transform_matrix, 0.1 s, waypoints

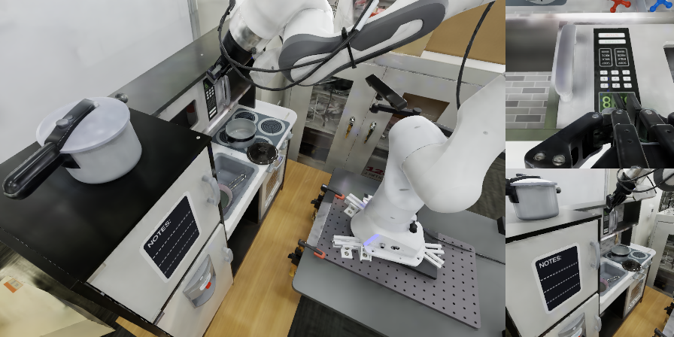R 559 33 342, 63 0 -78, 0 100 0, 10. Camera 181 531 691, 30 -59 -75, -89 -46 0
matrix: -0.779 0.003 0.627 0.559 0.002 1.000 -0.003 0.033 -0.627 -0.001 -0.779 0.342; gripper: 0.010

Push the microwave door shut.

matrix: -0.782 0.017 0.624 0.520 0.012 1.000 -0.013 0.023 -0.624 -0.002 -0.782 0.337
